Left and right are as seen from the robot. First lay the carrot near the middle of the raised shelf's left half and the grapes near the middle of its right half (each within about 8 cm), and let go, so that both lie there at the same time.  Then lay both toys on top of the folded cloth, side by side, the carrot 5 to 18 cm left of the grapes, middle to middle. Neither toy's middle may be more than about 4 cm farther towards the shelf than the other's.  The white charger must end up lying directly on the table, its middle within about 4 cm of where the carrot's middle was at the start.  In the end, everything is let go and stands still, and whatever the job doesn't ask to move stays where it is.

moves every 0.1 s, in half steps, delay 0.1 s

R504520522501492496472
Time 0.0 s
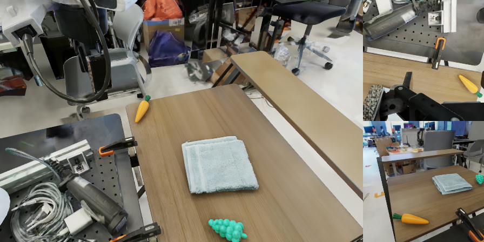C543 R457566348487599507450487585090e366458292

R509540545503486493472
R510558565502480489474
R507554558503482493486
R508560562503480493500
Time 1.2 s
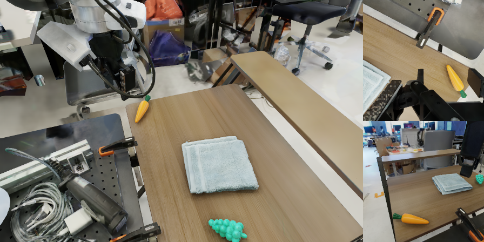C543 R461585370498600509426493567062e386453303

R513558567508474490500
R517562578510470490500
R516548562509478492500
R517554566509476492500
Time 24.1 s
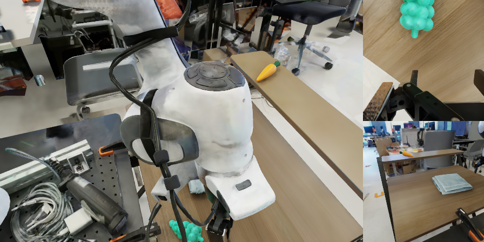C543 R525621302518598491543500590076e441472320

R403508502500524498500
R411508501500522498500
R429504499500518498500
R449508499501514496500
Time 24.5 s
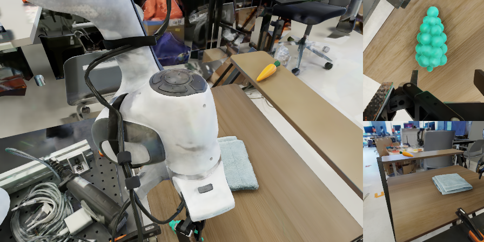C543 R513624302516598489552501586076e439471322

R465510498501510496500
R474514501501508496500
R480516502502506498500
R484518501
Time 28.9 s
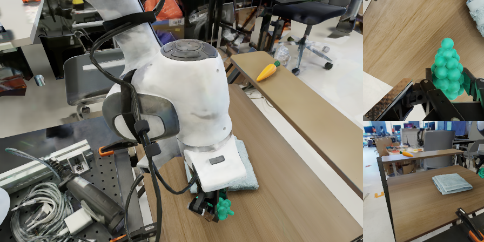C543 R521615310519598489553499585043e434469327

R571464519499494504490
R575466520499494504490
R586464524497492505490
R577472518496494503490
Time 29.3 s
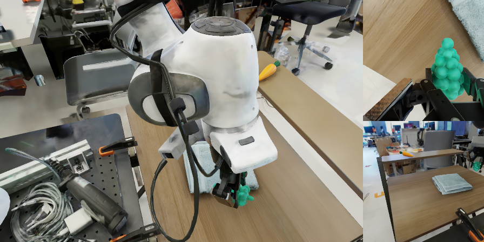C543 R531610315520598491550498586043e434469327

R581472517496494503490
R583472519497494505490
R592468523497492505490
R579472522497492505490
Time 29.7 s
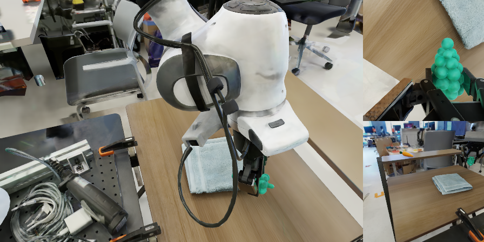C543 R542604319520598491548498588043e437472329

R582472525497492505490
R584474527497490505490
R593470531497490505490
R580474524497492505490
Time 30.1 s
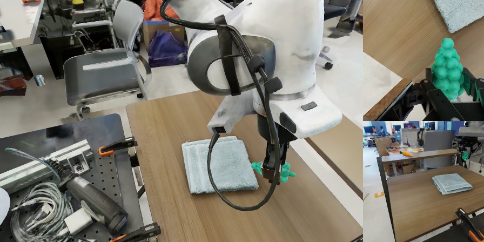C543 R552601322520598492546498589043e440475330

R582472525497490505490
R584470527497490505490
R594466533498488502490
R579472528498490502490
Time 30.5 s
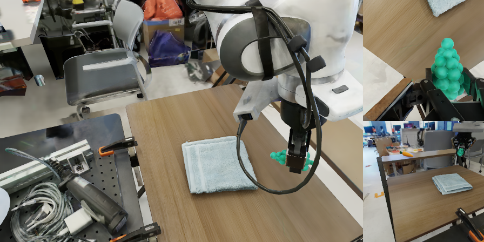C543 R563596327520598492543499590043e445480332

R582472527499488504490
R585474529497488505490
R596468535497488505490
R581474529496488503490
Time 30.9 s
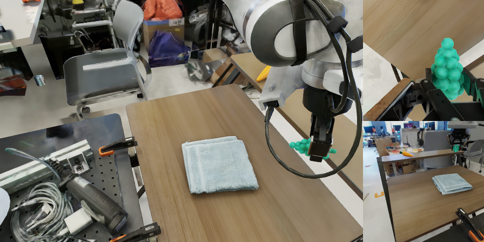C543 R572593330520598492541498591043e449484332

R586484533496488503490
R588494534497488505490
R590498534499488504490
R585498531498490502490
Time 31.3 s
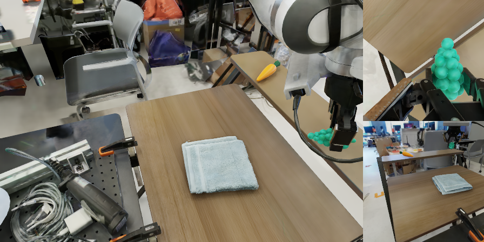C543 R583590335520598493539499592043e455492332

R570512525498490502490
R551522523498492502490
R537526522498494502490
R528524519500494502490
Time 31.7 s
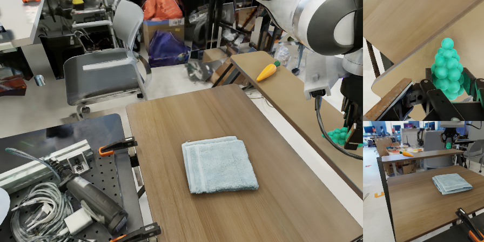C543 R592593337521598492536500593043e461503331

R522516518
R517510517
R516506517
R514506518
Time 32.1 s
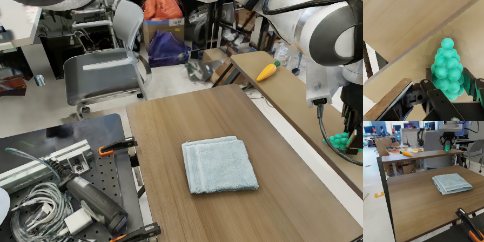C543 R594597337521597492535500594043e464508330

R514508518
R509504517
R507500515
R503500516
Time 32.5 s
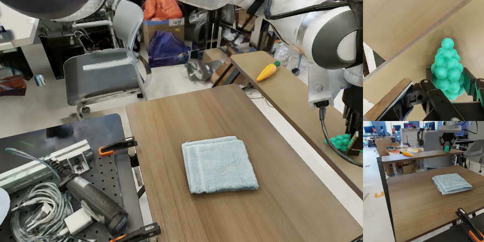C543 R596598338521597492535500594043e465511330

R501500514
R499500515
R499500515
R499500515
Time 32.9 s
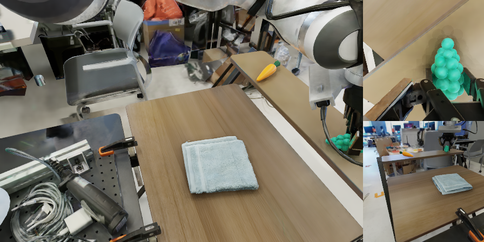C543 R596598338521597492535500594043e465512330

R500500512
R500500508
hold
hold
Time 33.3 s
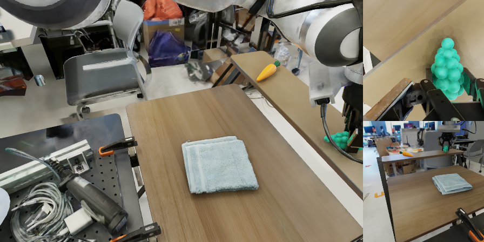C543 R596598340520598493535500594043e465513330

hold
hold
R500500498500500500521
R500498498500500500521
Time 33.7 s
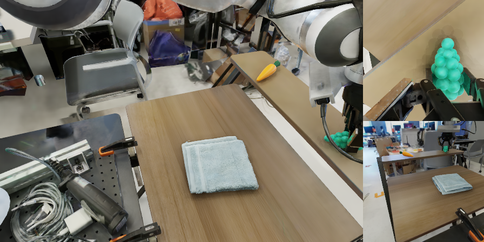C543 R596598340520598493535500594043e466513330

R500498498498500500521
R500496498498498500513
R497462507
R495430517
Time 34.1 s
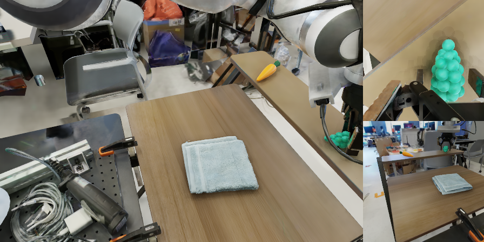C543 R596599340520598493535500594064e465513330

R487396537498492500500
R478372553498484500500
R466386569498474500500
R459412575496468501500
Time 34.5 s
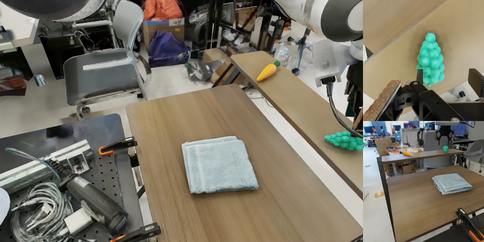C543 R596587346521598496530498595064e464510330

R458444567494468503500
R454478568494466503500
R452496570494462503500
R456502557494466503500
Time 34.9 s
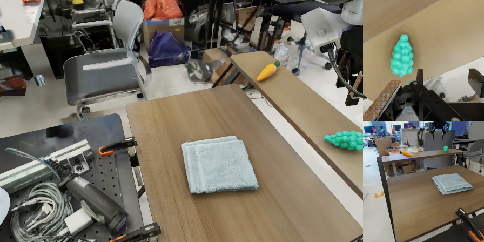C543 R593578359521598499514497599064e461505333

R457504561494464501500
R459504565494460499500
R465502553495466497500
R464504560495464497500
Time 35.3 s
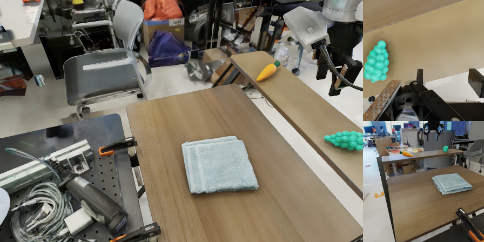C543 R588580370519598503496498600064e460505336

R461504564495462497500
R465502551495468497500
R464502556495464497500
R463502562495460497500
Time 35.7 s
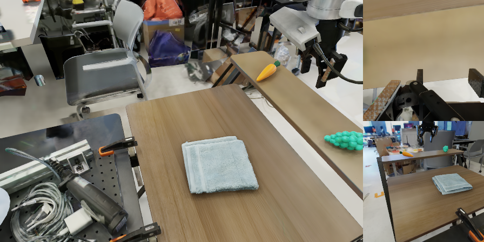C543 R584582381519598506479498598064e459504339

R469500549495466497500
R468502557495466497500
R467504563495462495500
R472504556495468495500
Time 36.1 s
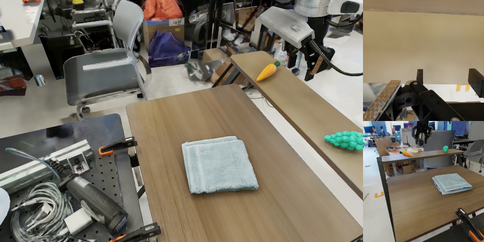C543 R580584391517598510462497592064e458505341

R473508564495466495500
R476510566495466495500
R480512565495466495500
R485512560495470493500
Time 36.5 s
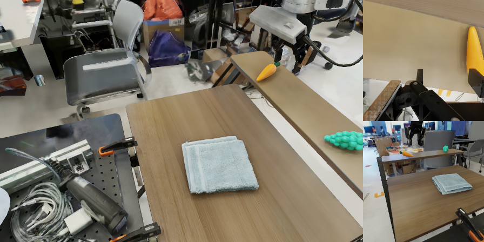C543 R575585402515598513447497585064e457505343

R491512551495474493500
R494510542495480495500
R498508535495484495500
R499506527495486495500
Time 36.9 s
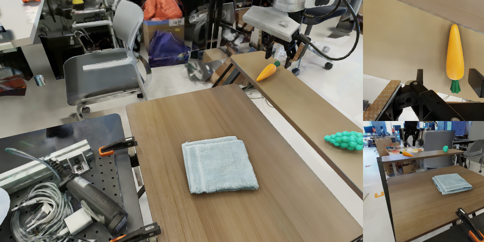C543 R572586410514598515437497578064e457508345

R500504522495488495500
R499504518493490495500
R499504516493490495500
R499504516493490495500
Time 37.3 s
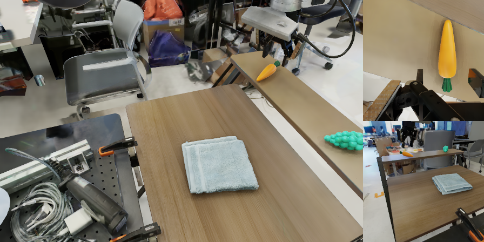C543 R571587414514598516433497574064e457510346

R499504516495490495500
R500502510495494497500
R501502506493496497500
R502500502493496497500
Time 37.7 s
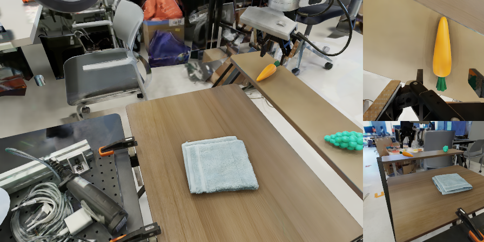C543 R571587416513598517431497572064e457511346

R504500499493498495500
R504500499495498495500
R504502499495498495500
R502500500495498497500
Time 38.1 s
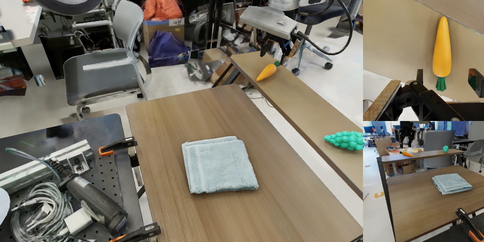C543 R571587416513598516431498572064e457512347

R502500502
hold
hold
hold
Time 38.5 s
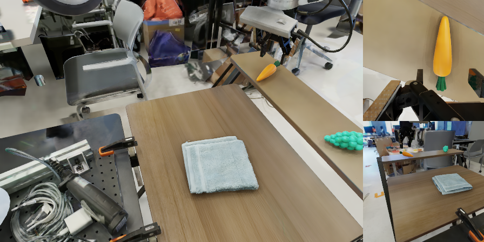C543 R571587416514598514430500571064e457512347

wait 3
R500518500
R500534500
R498544502
R501546504502500498500
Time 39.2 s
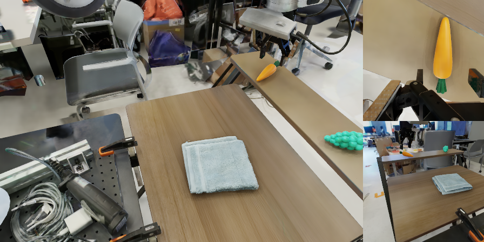C543 R571589416514598514430500571064e457514347

R503538506
R501530506
R499524504
R497520505502498500500
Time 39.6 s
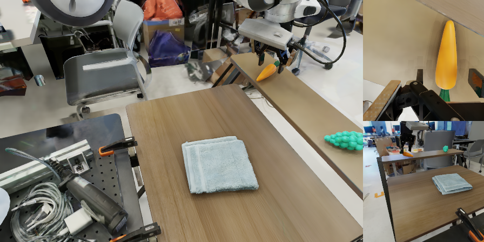C543 R571595416514598514430500571064e458516348

R497520505
R497520507
R499516506
R499510506
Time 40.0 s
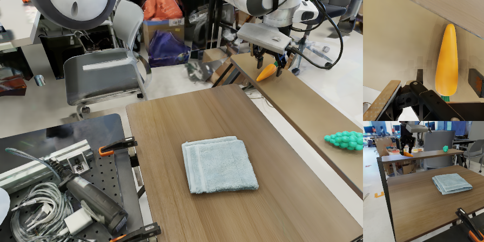C543 R571598416514598514430500571064e458517348

R501504506
R501500506
R501500506
R501500506
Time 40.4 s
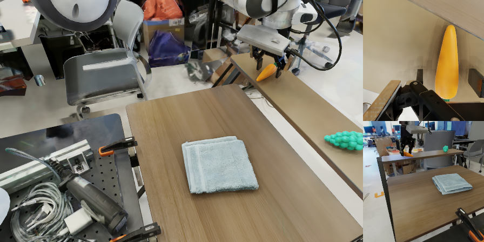C543 R571599416514598514430500571064e458518348

hold
hold
hold
R497502496
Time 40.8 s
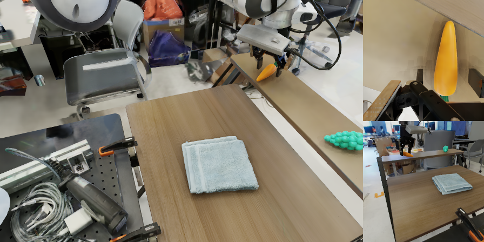C543 R571599417515598515430500571064e458518348

R497502496
R497500496
R497498496
R498496498
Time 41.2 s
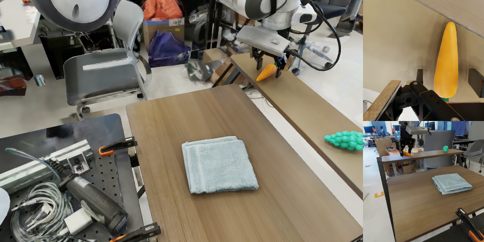C543 R571600417515598515429500571064e458518348

R498496498
R498496498
R498496498500500500460
R496496499500500500460
R496496501500500502460
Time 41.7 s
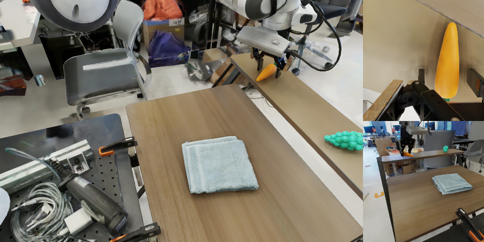C543 R571600417515598515429500570055e458518348

R496496501500500502460
R496496501500500502462
R498498498500500502472
R498500498500500502474
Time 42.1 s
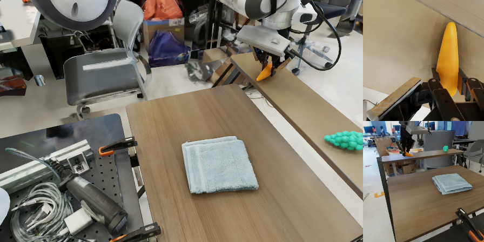C543 R571599417515598515429500570026e458517348

R498500498498500502474
R498500498498500502474
hold
hold
hold
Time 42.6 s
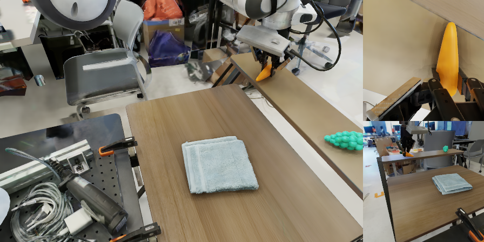C543 R571599417514598515429500570026e458517348

hold
R505498503
R504500501
R504502501
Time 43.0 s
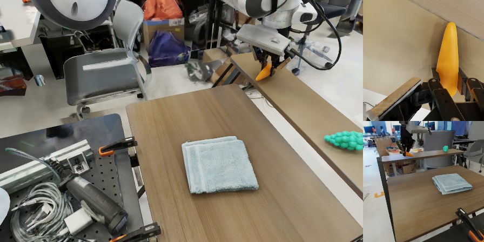C543 R570599417514598514429499570026e458517348

R504504501
R502506502
R502506502
R502506502
R502506502
R504504501
R504502501
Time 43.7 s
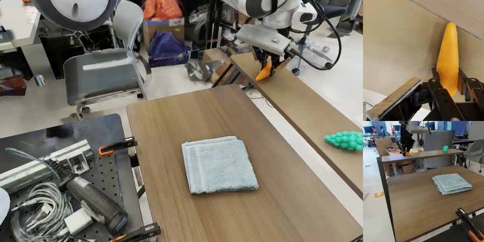C543 R570599417514598514429499570026e458517348

hold
hold
hold
hold
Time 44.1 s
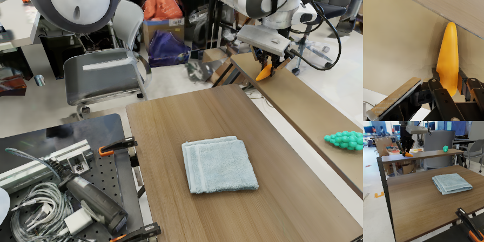C543 R571599417514598515429500570026e458518348

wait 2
R489472486
R479444474
R458442451500504500490
R436448431500508500490
R417462418498508502490
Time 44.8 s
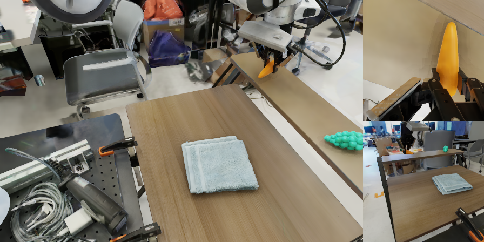C543 R572595415516598515430500571026e457513347

R401482409499510504490
R391496407499512504490
R386504406499512504490
R384510406499514504490
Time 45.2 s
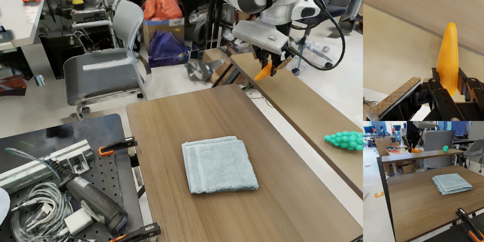C543 R566593405517598514433501574026e452497343

R383510408500514502490
R386510412500514502490
R386508412500516502490
R386508414500516502490
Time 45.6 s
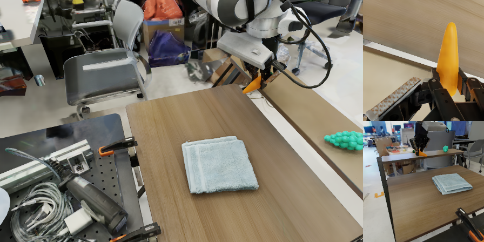C543 R556596393517598512438501578026e446486339

R388506415502516502490
R391512417502514500490
R393516419502514500490
R396520422502514500490
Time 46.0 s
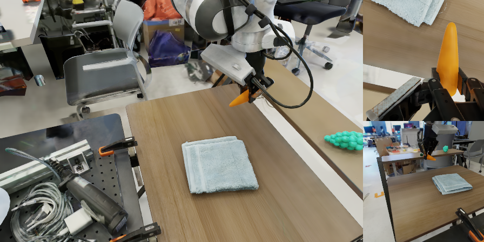C543 R546600382517598511444501583026e441478335

R399530428502514500490
R404538433502514500490
R408542436502514500490
R418554444502514500490
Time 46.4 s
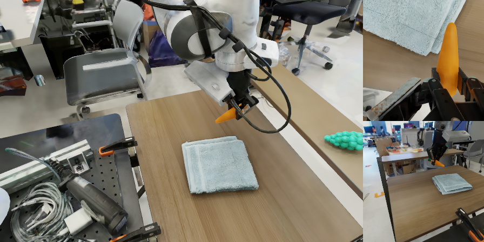C543 R537606372518598509449501586026e438474333

R428558455502512500490
R438556463502510500490
R450546475504508499490
R461544485504506497490
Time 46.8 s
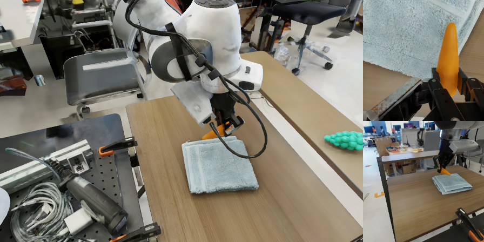C543 R530615364518598508454501589026e438474332

R468538492
R470534493
R473530497
R475526497
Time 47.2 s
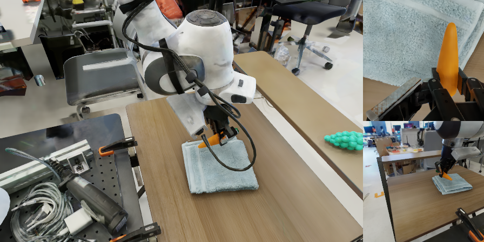C543 R527620362519598508457501590026e440476333

R477522498
R477520498
R475520499
R475518499
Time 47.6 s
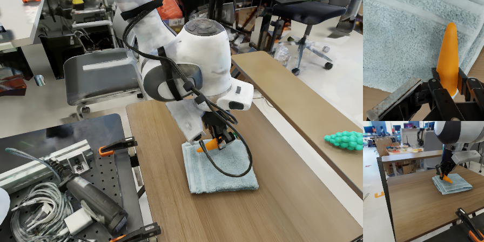C543 R527624362519598508458501591026e442478333

R478512500
R478506500
R480502502
R480500502
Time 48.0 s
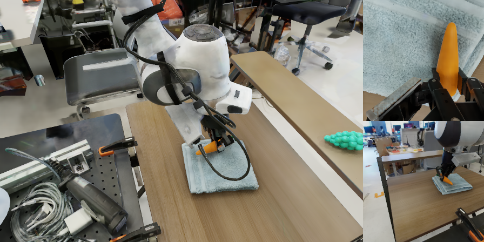C543 R527626361519598508458501591026e443479333

R480500502
R480500502
R480498502
R484496499
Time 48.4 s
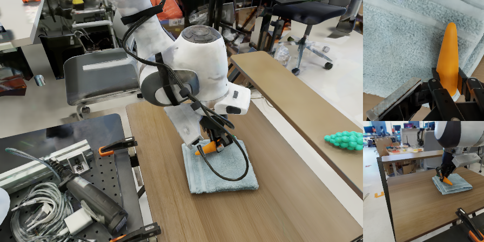C543 R526626362519598509457500590026e443479333

R490494500
R494490499
R498490498
R498490498
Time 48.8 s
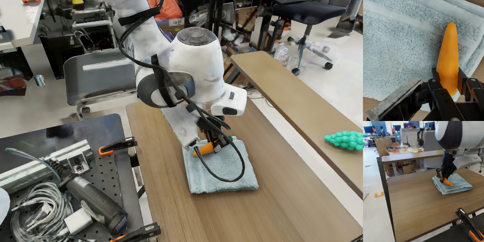C543 R524627362519598509456500590026e443478333

R498494500
hold
hold
hold
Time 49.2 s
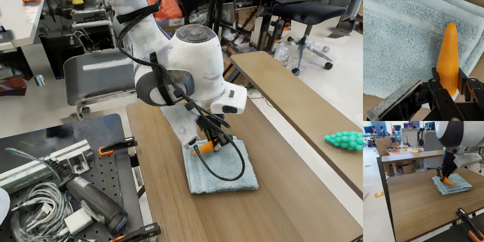C543 R524625361520598509456500590026e442477332

hold
R500502500498500502540
R500502500498500502540
R500500500500500502540
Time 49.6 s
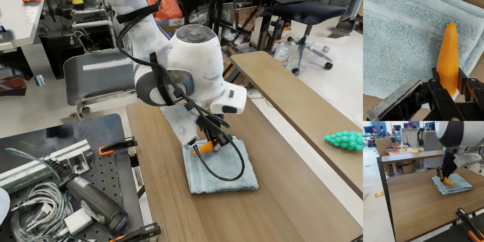C543 R524626361519598509456500590031e442477332

R502498502500500500530
R516464497500500500520
R526432495500500500510
R556400485500510500500
